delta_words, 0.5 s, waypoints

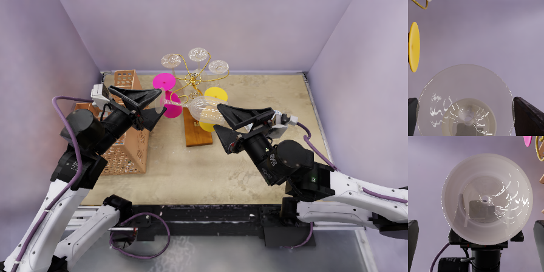R 48 437 293, -46 -3 89, -4 100 1, 86. L -123 443 353, 57 -1 82, 0 -100 -1, 70. Camera 859, 0 88 48, 100 0 0

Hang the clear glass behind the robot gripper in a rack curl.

R right 49 down 9 near 46 tipaway 1 cw 1 tipright 7 open 1 L left 18 down 4 away 2 tipaway 3 cw 3 tipleft 7 close 16
